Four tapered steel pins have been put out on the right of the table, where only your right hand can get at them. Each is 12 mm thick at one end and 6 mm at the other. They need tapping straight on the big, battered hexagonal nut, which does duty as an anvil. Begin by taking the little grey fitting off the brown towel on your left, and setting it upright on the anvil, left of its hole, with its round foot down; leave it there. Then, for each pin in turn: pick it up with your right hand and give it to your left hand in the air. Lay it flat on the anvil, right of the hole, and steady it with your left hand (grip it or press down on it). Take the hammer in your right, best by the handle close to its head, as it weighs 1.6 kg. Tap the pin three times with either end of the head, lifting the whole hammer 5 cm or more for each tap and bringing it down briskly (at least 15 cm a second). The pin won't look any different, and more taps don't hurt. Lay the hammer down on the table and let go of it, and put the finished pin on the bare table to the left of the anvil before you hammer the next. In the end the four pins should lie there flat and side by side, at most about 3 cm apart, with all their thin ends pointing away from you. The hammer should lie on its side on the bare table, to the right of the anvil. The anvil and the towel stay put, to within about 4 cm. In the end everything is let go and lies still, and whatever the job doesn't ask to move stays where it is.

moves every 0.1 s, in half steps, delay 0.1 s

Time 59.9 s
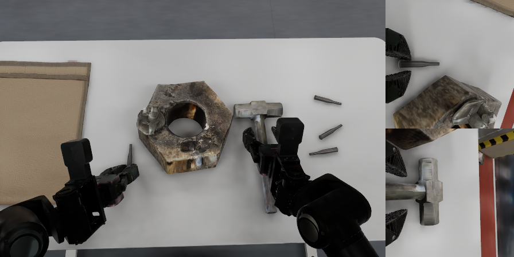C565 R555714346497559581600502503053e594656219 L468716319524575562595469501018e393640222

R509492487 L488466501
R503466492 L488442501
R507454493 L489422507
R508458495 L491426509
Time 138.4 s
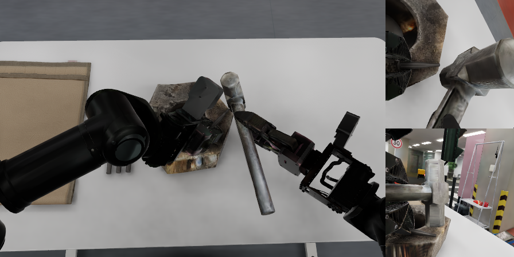C565 R530671333425515564519598499030e599653213 L520700340542577548576500434013e426632269

R476436497504496536490 L498504498
R480442500505498528490 L498504498
R488448505506498517490 L498506498
R492452505507498511490 L498506498
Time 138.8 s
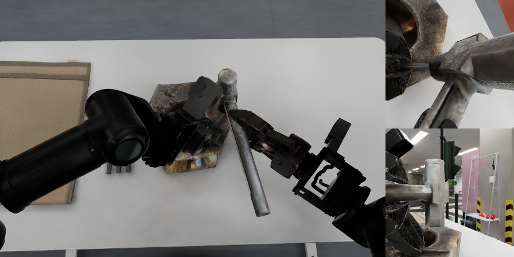C565 R526668332422505563504600497030e597655213 L520700340542577548576500434013e426632269

R497456506509500509490 L498506498
R496456504509500509490 L498504498
R496456504507500509490 L498504498
R498460504507500507490 L498506498
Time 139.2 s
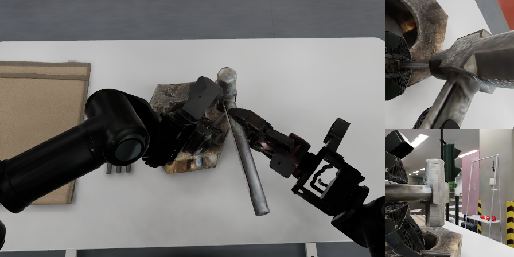C565 R526667332422504563502600497030e597655214 L520700340542577548576500434013e426632269

R498466504507500505490 L498506498
R500476504 L498506498
R500486504 L498504498
R500492502 L498504498
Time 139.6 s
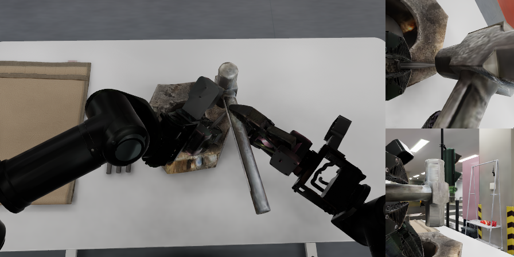C565 R526663333422501563500600500030e596655214 L520700340542577548576500434013e426632269

R500494500 L498506498
L498506498
L498506498
L498504498
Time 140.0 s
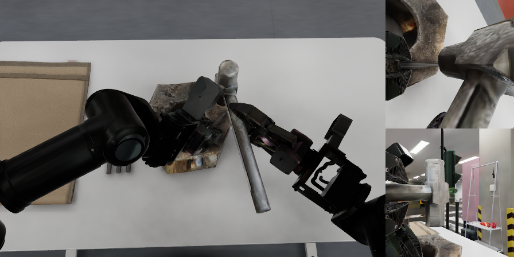C565 R526662333422500563500600500030e597655214 L520700340542577548576500434013e426632269

L498504498
L498506498
L498506498
R508502499 L498504498
R514500499 L498504498
R514530499 L498506498
R508562499 L498506498
R500572500 L498504498
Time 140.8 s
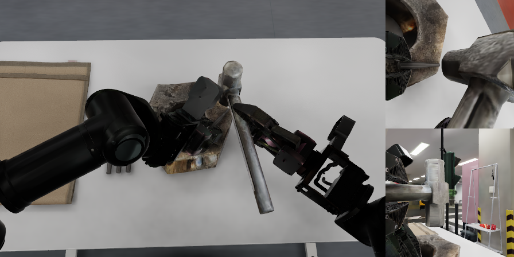C565 R528667333423499563500600501030e597655214 L520700340542577548576500434013e426632269

R496552496 L498504498
R496548500 L498506498
R498566502 L498506498
R496582498 L498504498
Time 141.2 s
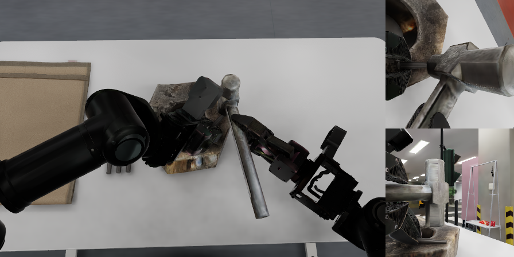C565 R528678333423499563500600501030e595655215 L520700340542577548576500434013e426632269

R496520498 L498504498
R496464500 L498506498
R498436496 L498506498
R500418498 L498504498
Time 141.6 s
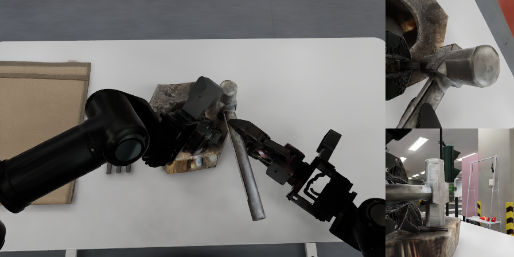C565 R527676332422501563500600499030e595656216 L520700340542577548576500435013e426632269

R502420500 L498504498
R502428498 L498506498
R502486500 L498506498
R500544498 L498504498
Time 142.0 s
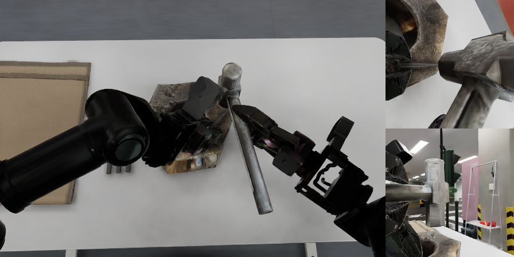C565 R528664333423498563499600501030e596655214 L520700340542577548576500434013e426632269

R500572498 L498504498
R496556496 L498506498
R496548500 L498506498
R498566502 L498504498
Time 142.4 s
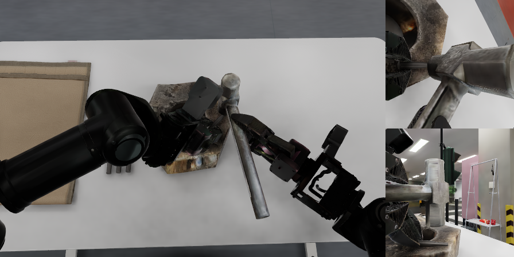C565 R528674333423499563499600501030e595656215 L520700340542577548576500435013e426632269

R498582498 L498504498
R496520498 L498506498
R496464500 L498506498
R498436496 L498504498
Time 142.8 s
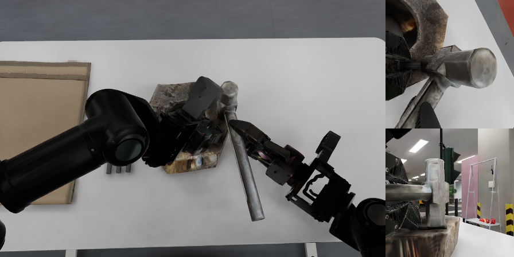C565 R528680333423501563500600499030e595656216 L520700340542577548576500435013e426632269

R500418498 L498504498
R502420500 L498506498
R502426498 L498506498
R502486500e494504499 L498504498
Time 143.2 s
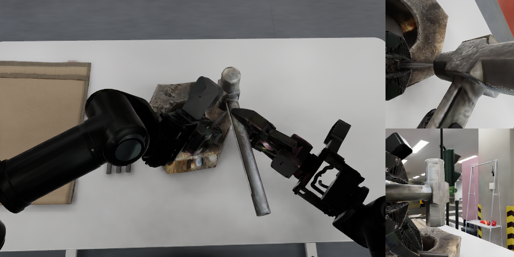C565 R528664333422500563500600499030e595656214 L520700340542577548576500435013e426632269

R500544498e486508505 L498504498
R500572498 L498506498
R500554500 L498506498
R496548500 L498504498
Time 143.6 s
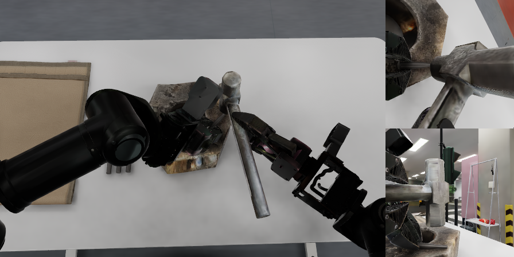C565 R528673332423500563500600500030e594656214 L520700340542577548576500435013e426632269

R496566500 L498504498
R496582498 L498506498
R496520498 L498506498
R498464502 L498504498
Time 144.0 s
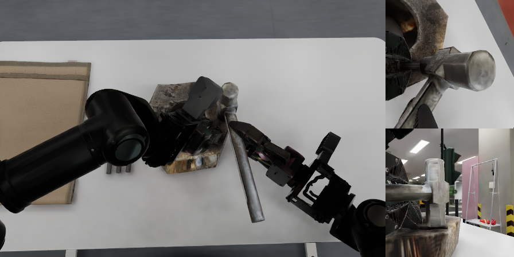C565 R528681333422500563500600500030e594656216 L520700340542577548576500435013e426632269

R500436498 L498506498
R514440501505500489490 L498506498
R526462501506502477490 L498504498
R535500506504504465490 L491494491
